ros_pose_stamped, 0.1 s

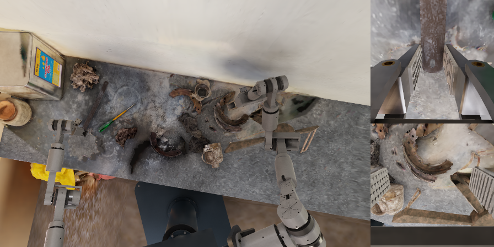R 454 -411 287, 0 -1 -100, 3 -100 1, 81. L 569 386 38, 0 0 -100, -64 -76 0, 23. Camera 318 -123 1488, 10 -2 -99, -26 -97 -1
right_pose: {position: {x: 0.4545, y: -0.4113, z: 0.2865}, orientation: {x: 1.000, y: 0.015, z: -0.001, w: 0.003}}
right_gripper: {position: 0.0806}
left_pose: {position: {x: 0.5692, y: 0.3863, z: 0.0380}, orientation: {x: -0.939, y: 0.343, z: 0.000, w: 0.002}}
left_gripper: {position: 0.0234}

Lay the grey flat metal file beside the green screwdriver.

right_pose: {position: {x: 0.4544, y: -0.4111, z: 0.2864}, orientation: {x: 1.000, y: 0.014, z: 0.000, w: 0.003}}
left_pose: {position: {x: 0.5693, y: 0.3863, z: 0.0280}, orientation: {x: -0.938, y: 0.346, z: 0.001, w: 0.002}}
left_gripper: {position: 0.0000}
